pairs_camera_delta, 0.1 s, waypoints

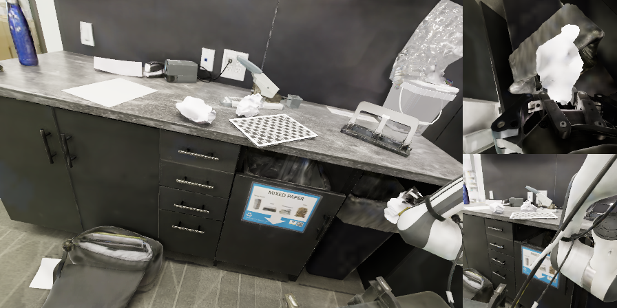R 648 188 811, 21 19 96, -63 -72 28, 39. Camera 358, 18 -83 -52

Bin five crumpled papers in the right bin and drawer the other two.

position x=+38 y=+3 z=+49 rotation rx=+4.4 ry=+2.5 rz=-1.9 grip=-39
